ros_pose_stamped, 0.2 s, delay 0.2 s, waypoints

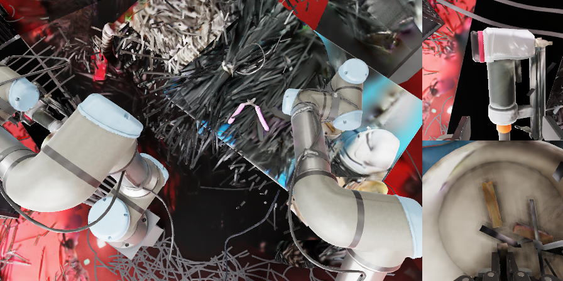R 715 -87 523, 0 0 -100, -82 57 0, 10. L 138 711 640, 0 0 -100, 100 -5 0, 75. Camera 78 -17 1697, 26 17 -95, 54 -84 0
right_pose: {position: {x: 0.7146, y: -0.0867, z: 0.5225}, orientation: {x: -0.462, y: 0.887, z: 0.002, w: 0.001}}
right_gripper: {position: 0.0104}
left_pose: {position: {x: 0.1378, y: 0.7109, z: 0.6401}, orientation: {x: -0.725, y: -0.689, z: 0.000, w: 0.003}}
left_gripper: {position: 0.0755}

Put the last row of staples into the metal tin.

right_pose: {position: {x: 0.7151, y: -0.0864, z: 0.5197}, orientation: {x: -0.463, y: 0.886, z: 0.002, w: 0.001}}
right_gripper: {position: 0.0214}
left_pose: {position: {x: 0.1379, y: 0.7104, z: 0.6392}, orientation: {x: -0.725, y: -0.689, z: 0.002, w: 0.000}}
left_gripper: {position: 0.0751}
